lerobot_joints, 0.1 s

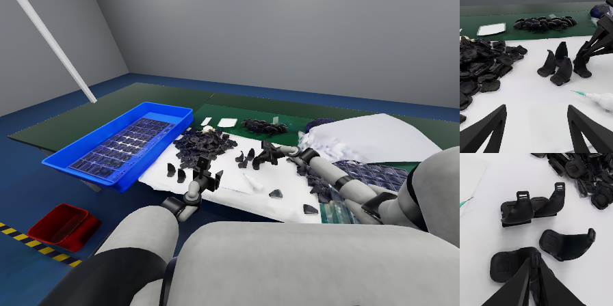R joints -17 32 -24 -84 -5 -6 -58, 572 -89 54, 22 75 -62, 97 -9 24, 8. L joints 40 52 4 -149 28 16 0, 434 130 122, 86 -43 -28, -45 -89 0, 61. Torso joints 673. Base. Camera 64 62 595, 71 1 -70, 2 -100 0
{"right_j1.pos": -17.0, "right_j2.pos": 32.5, "right_j3.pos": -23.8, "right_j4.pos": -83.9, "right_j5.pos": -5.3, "right_j6.pos": -6.0, "right_j7.pos": -57.7, "right_grip.pos": 9, "left_j1.pos": 40.0, "left_j2.pos": 52.2, "left_j3.pos": 3.7, "left_j4.pos": -149.0, "left_j5.pos": 27.9, "left_j6.pos": 15.9, "left_j7.pos": -0.2, "left_grip.pos": 68, "t1.pos": 673.0, "forward.pos": 0.0, "left.pos": 0.0, "turn_left.pos": 0.0}

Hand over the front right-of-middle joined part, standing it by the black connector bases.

{"right_j1.pos": -17.0, "right_j2.pos": 32.5, "right_j3.pos": -23.8, "right_j4.pos": -84.0, "right_j5.pos": -5.3, "right_j6.pos": -6.0, "right_j7.pos": -57.7, "right_grip.pos": 0, "left_j1.pos": 39.4, "left_j2.pos": 52.2, "left_j3.pos": 3.0, "left_j4.pos": -149.0, "left_j5.pos": 27.8, "left_j6.pos": 15.8, "left_j7.pos": -0.2, "left_grip.pos": 70, "t1.pos": 673.0, "forward.pos": 0.0, "left.pos": 0.0, "turn_left.pos": 0.0}
